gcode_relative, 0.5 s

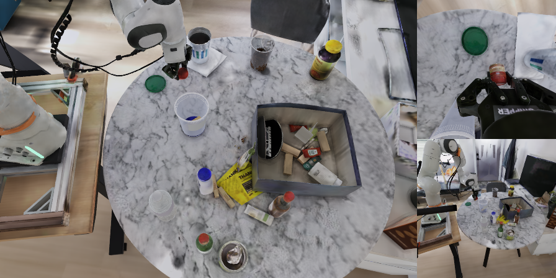R 436 264 81, 4 9 -99, 67 73 10, 46. Camera 489 -434 880, 4 45 -89, 100 -7 0

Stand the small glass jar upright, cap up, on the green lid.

G91 G1 X-23.4 Y4.2 Z-4.5 A-7.2 B-7.4 C1.7 S5.4
